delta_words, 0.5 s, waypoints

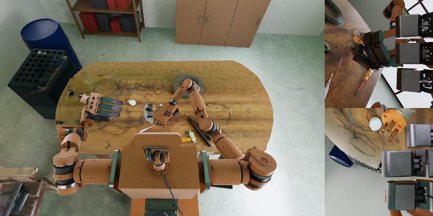R -91 1102 692, -51 20 83, 84 29 45, 15, tips -139 -54 128, -139 -96 117, -87 -100 114, -68 -126 102. L -316 1010 583, 62 77 14, 73 -64 24, 35, tips -135 64 124, -132 104 123, -108 130 122, -81 153 114. Camera 1283, -2 85 53, 100 3 0

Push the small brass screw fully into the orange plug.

R left 2 near 8 tipaway 14 ccw 10 tipleft 11 close 2t501499500i500500500m500500500r500500500 L away 1 tipaway 0 close 1t500500500i500500501m501499500r501499500
